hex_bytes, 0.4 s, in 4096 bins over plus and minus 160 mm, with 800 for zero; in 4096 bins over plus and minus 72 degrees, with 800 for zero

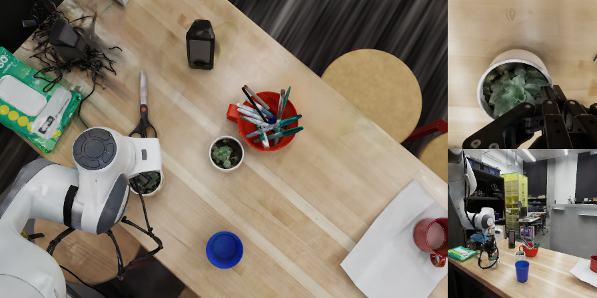R -210 1099 83, -2 100 -2, -78 0 63, 6. Camera 1159, 0 99 11, 100 0 0

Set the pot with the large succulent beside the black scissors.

7F98027FF7FC803806D22
